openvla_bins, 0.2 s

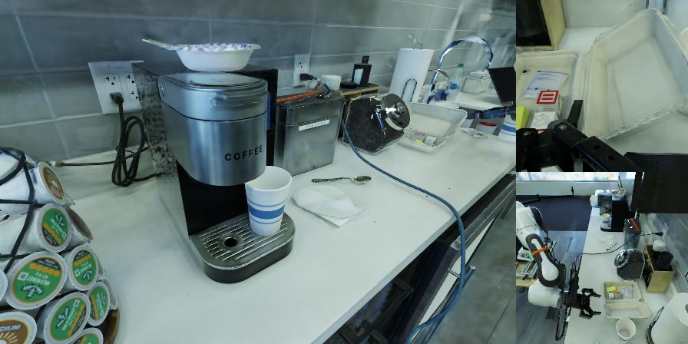R 810 -217 949, -60 -5 80, 78 -23 58, 89. Camera 387, 1 -87 -49

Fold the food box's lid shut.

136 133 141 102 113 206 255
